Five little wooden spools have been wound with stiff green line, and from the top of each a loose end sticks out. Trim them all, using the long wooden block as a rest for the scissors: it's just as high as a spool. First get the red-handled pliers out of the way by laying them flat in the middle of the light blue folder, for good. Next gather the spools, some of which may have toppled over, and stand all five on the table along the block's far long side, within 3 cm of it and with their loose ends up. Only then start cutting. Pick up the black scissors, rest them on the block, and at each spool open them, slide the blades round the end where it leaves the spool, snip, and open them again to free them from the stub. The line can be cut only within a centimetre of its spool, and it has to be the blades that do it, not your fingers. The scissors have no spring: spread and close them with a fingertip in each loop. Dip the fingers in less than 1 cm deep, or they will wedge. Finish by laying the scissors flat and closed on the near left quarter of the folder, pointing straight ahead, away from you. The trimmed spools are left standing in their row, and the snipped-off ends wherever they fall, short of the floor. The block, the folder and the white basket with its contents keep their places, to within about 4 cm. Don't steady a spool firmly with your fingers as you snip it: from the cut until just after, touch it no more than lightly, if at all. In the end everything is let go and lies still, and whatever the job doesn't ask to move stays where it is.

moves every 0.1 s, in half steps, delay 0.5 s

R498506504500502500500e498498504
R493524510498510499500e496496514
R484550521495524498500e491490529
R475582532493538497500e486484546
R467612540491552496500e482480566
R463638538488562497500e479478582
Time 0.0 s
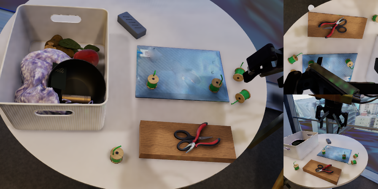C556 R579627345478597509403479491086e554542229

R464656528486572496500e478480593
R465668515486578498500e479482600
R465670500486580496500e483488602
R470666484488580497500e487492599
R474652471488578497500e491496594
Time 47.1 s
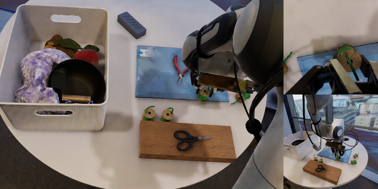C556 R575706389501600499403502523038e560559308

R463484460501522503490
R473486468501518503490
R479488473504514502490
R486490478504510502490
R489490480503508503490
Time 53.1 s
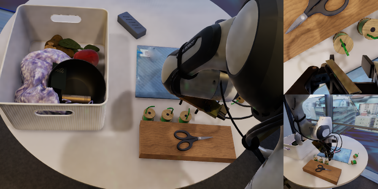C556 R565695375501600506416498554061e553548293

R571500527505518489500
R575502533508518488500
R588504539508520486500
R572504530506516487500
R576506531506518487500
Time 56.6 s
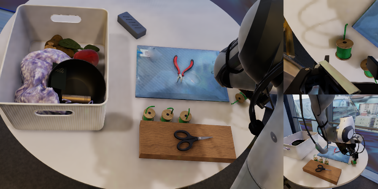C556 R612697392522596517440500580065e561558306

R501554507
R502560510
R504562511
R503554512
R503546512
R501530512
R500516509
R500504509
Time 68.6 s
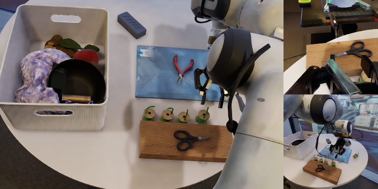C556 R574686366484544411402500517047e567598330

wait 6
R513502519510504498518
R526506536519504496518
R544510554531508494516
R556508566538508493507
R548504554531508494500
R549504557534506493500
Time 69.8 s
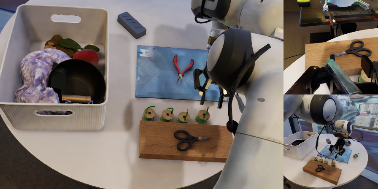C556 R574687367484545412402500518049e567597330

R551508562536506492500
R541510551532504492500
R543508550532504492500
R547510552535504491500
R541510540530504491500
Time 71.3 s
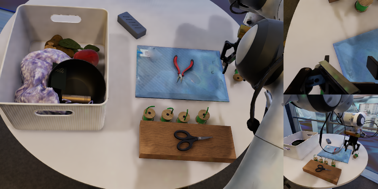C556 R603693404488593466406500533065e575586323

R523508521519500491500
R519508517517500492500
R514506513514498493500
R510506507511498496500
R504506502508498497500
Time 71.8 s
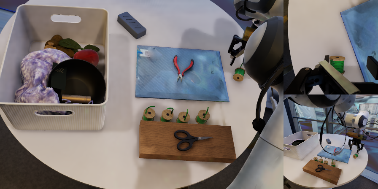C556 R611695414493599485407500537065e576583321

R503506499506498496500
R503506499506496496500
R503506499506496496500
R504506500506496496500
R500506496
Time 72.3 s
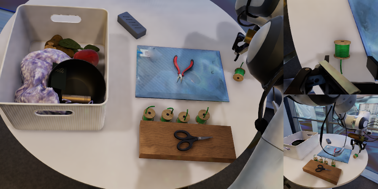C556 R616696420498600496408499539065e577582320

R495504491
R492504488
R490504487
R490504487
R490504487496496500500
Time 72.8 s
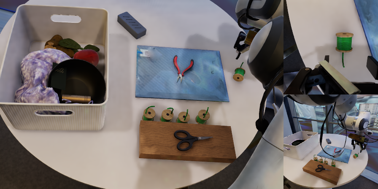C556 R618696422500600501408499540065e577582320

R492502488
R493502490
R496500494
R497500497
hold
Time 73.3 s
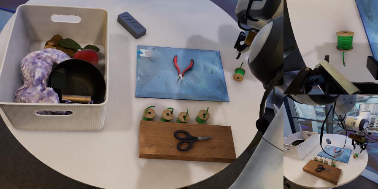C556 R618697421500600501408499540065e577582320

hold
hold
hold
hold
hold
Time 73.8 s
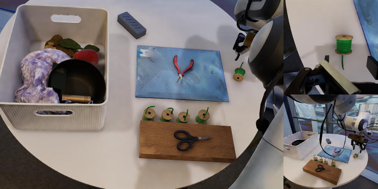C556 R617697421499600500408499539065e577581319

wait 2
R500514500500498500500
R499528502
R499544502
R500560504501496498500
R503570508
R505574513503496497500
R506568516505496498500
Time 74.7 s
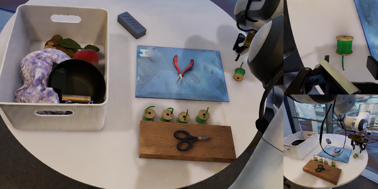C556 R616698420499600499408500538065e577582320

R509560519506496496500
R510540522506498496500
R512526523506498496500
R511516525506498496500
R513512525506498496500
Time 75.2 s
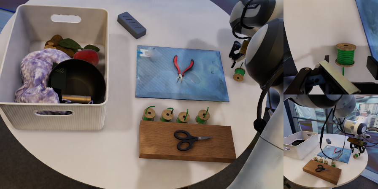C556 R615707418498600497407500536065e577585321

R511512525506500496500
R512514523506500496500
R509514519506500496460
R507512514503500497460
R503508508503500499460
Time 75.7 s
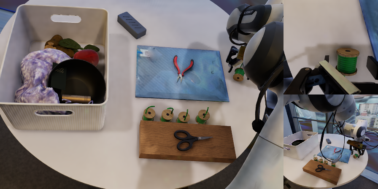C556 R615710418498600497407500536065e578587322

R503502503500502500460
R499496502500502500460
R498496499500502500462
R497496497500502500462
R497496497499502502462
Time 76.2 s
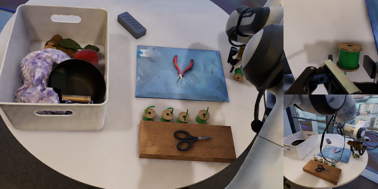C556 R617712421500600500406500535042e578589323

R497498497
R497498497
R497498497
R497498497
R498482495499492502490
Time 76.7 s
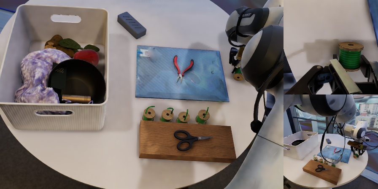C556 R617712421500600500406500535038e578590323

R497466492499482502490
R497458488499466502490
R498454479499454502490
R497462468497446501490
R495470458497442503490
R492480453495440502490
R492484453497438503490
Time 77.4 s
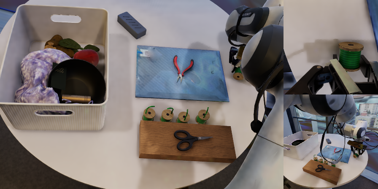C556 R617710422501600501405500531038e578589323

R492488455497438501490
R491490457497438501490
R492490459499438502490
R491492461502438501490
R492492464502438501490
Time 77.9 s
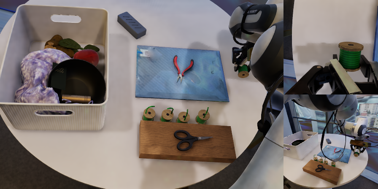C556 R617706419501600501400501499038e580585320

R494492464502438501490
R494492464502438501490
R496492465504438502490
R496492465504438502490
R496492465504438502490
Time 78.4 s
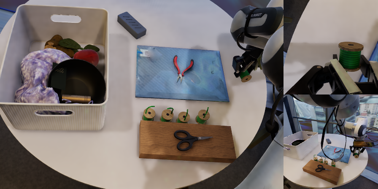C556 R616706414500600499408500460038e583581317

R494492464503440499490
R493494466503440499490
R493498466503440499490
R493502466504438502490
R495506467504448502490
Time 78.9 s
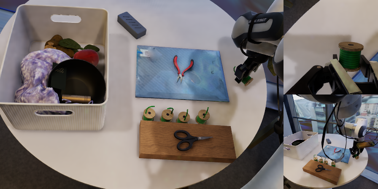C556 R616706409500600499429499430038e585579314

R497508472504458502490
R498508475504466502490
R497502483504476500490
R495502487504480500490
R497506488504484500490
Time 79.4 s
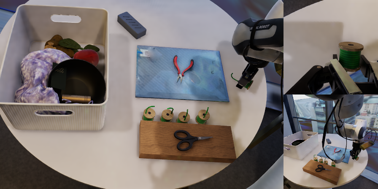C556 R615708406500600498453498412038e587578311

R497506488504486500490
R498504490504488502490
R500500491504492502490
R500498496504492502490
R500498496504494502490
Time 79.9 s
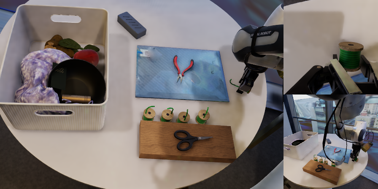C556 R615710403500600498465498406038e588577310

R499498497504494500490
R499498497504494500490
R500496496
R501496494
R501494494
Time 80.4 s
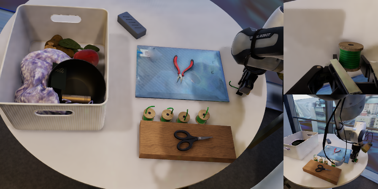C556 R615711402500600498468498405038e589577310

R502494496
R499494497
hold
hold
hold
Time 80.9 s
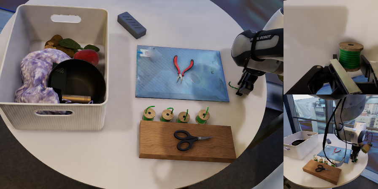C556 R615711402500600500470500405038e589577309

hold
hold
R501506503
R501510503
R501510503
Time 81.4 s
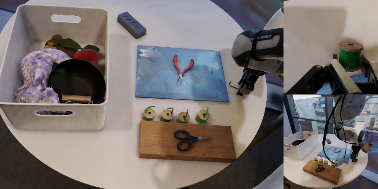C556 R614711401500600500470500404038e589576309

R501510503
R503510503500502500514
R503508503500502500514
R502508505500502500515
R502508505500502500509
R502508505
R502506505
R502504505
R502500505
R502498505
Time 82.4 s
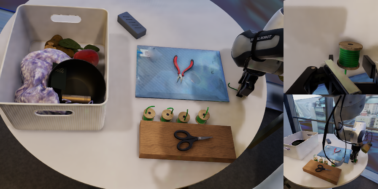C556 R614711401500600500470500404053e589576309

R500498504
hold
R500486500498500499512
R501472498498500499512
R500452496497504501510
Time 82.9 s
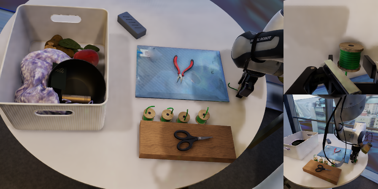C556 R614712402500600500470500405053e589577309

R499432493497508501500
R495424487497520503500
R490424483497532503500
R486442478496554505500
R483462475495570506500
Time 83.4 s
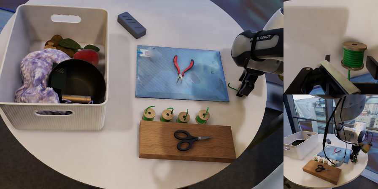C556 R615710404501600502469502405065e588576309

R482478472495590506500
R483488470495606506500
R484488471495622506500
R484486473496632505500
R485484476498640505500
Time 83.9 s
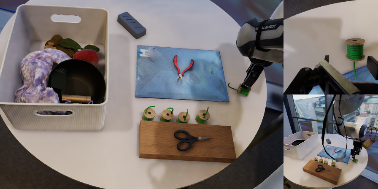C556 R617701406502600503448503414065e586573308

R486484478498644504500
R486484478498648504500
R487486479500650504500
R487486479500644504500
R487488479500638504500
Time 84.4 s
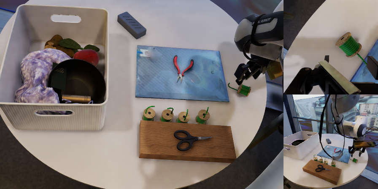C556 R616701405502600501404502473065e581571310

R487488479500624504500
R486490478499612506500
R486490478504584502500
R486490478506560496500
R484490477508546486500
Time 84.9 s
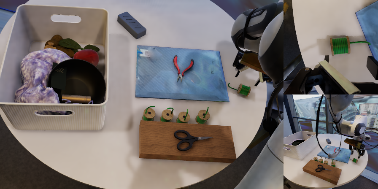C556 R616700405503600500426502567065e573571314

R480490476511544481500
R480490471509542475500
R481488470506542472500
R482488466504542471500
R486490468504544471500
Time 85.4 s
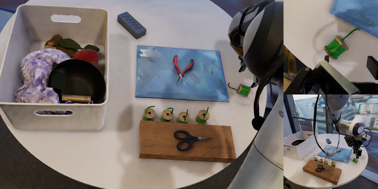C556 R616700406509600503465500594065e567570315

R488492468502544470500
R492496468500544470500
R498500471496544470500
R500506470494544469500
R502508470491542472500
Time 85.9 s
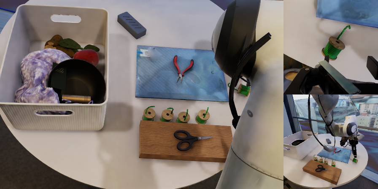C556 R614698406527596503488500599065e556569317

R506506476488538473500
R510506478486534476500
R511506481487530479500
R513506480488524484500
R512508479489520486500
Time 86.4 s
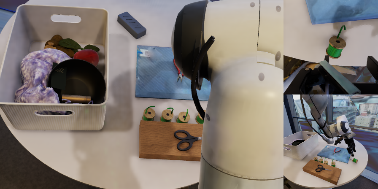C556 R612696405547588495517497599065e542571320

R512508477489514491500
R511508476489510495500
R509506475490508498500
R508506473491506500500
R508506473491506500500
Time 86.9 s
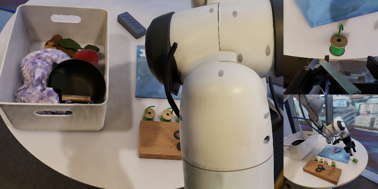C556 R612696405554583486530497595065e536576323

R505506478493504501500
R502506486
R501504492
R502504496
R500502500
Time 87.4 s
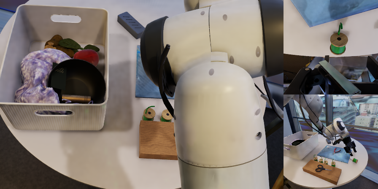C556 R613696404556581482533498594065e535579324

hold
R497502501
R495502502
R497500503
hold
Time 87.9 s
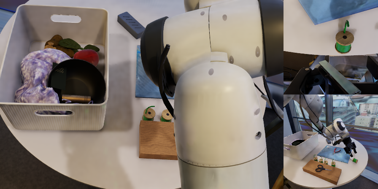C556 R613697402556580479534500594065e535579324

hold
hold
hold
hold
hold
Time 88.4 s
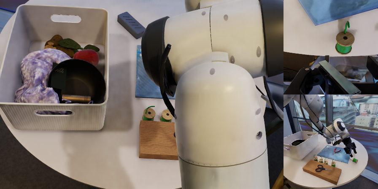C556 R613697402556580480534500594065e535579324

hold
R501512498
R503526497
R506542496
R511552496
R512548499
R512548503
R512544508
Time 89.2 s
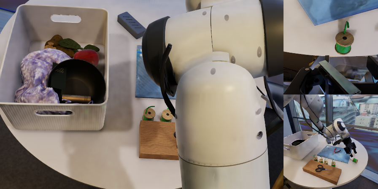C556 R613698402555581479534501594065e536579324

R509540509505502498500
R509536510505502498500
R509530510505504498500
R508528512507504499500
R506530511507504499500
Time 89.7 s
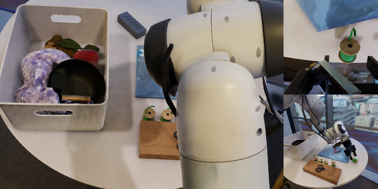C556 R614704400555581478534503594065e537582326

R507532510507504499500
R505532509507504499500
R504528511507504499500
R504522511507504499500
R501518512507504499500
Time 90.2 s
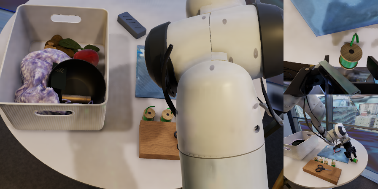C556 R615707400555580478533503594065e537584327

R501516512507504499500
R502516510507504499500
R501516507507504499500
R503512503504502500460
R504504502503502499460
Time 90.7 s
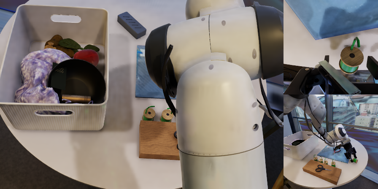C556 R615709400555580478533503594065e538586328

R504498502501500498460
R504494502501500498460
R500494500500500500460
R498496499498500499462
R496498498498500499462
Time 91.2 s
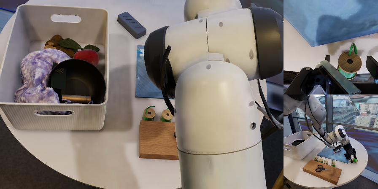C556 R615712401555581479535500594049e537587329

R497498497498498499462
R497498497
R497498497
R500498496
R501498494
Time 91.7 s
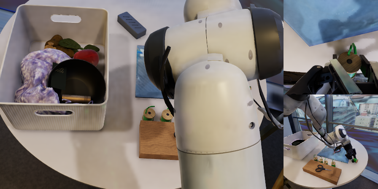C556 R616711402555581480535499594039e537587329

R502498495
R501498494
R500500496
R500500496
hold
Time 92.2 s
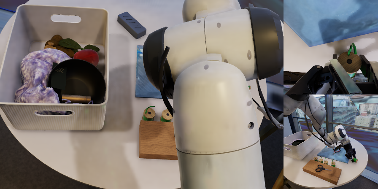C556 R615711402555581480535499594039e537588329

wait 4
R500478500500496504490
R498458499503492508490
R494442495505482518490
R487432490510472526490
R479440482511464535490
R476450474510462542490
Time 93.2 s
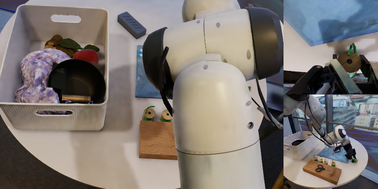C556 R616711401555581480534501594039e537585328

R469466471508460545490
R466474472510458546490
R465480476509458548490
R465482476508458547490
R466482478504458545490
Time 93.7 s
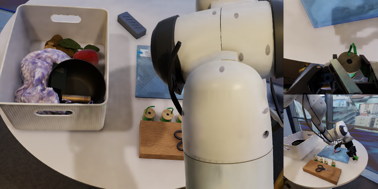C556 R616703400548587489519502598039e542577323

R469482482503458543490
R471484483501460542490
R470486480499460541490
R471486476493460541490
R473484477491460540490
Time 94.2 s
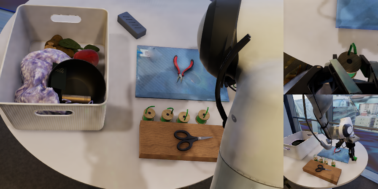C556 R611701394522598499488504599039e556565314

R476484481488460541490
R477484488487462540490
R480484491486462537490
R483490495484462537490
R484496497482462536490
